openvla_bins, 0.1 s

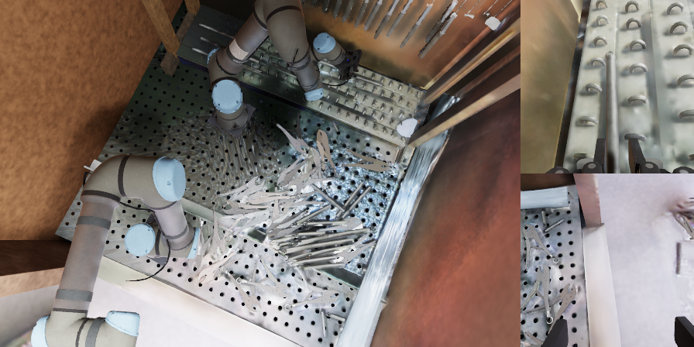R -211 564 941, 42 40 82, -48 86 -17, 87. L 436 -465 1563, 63 18 76, -33 94 5, 22. Camera 1586, 0 -19 -98

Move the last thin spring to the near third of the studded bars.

128 128 128 128 128 128 254 130 127 128 129 128 128 67
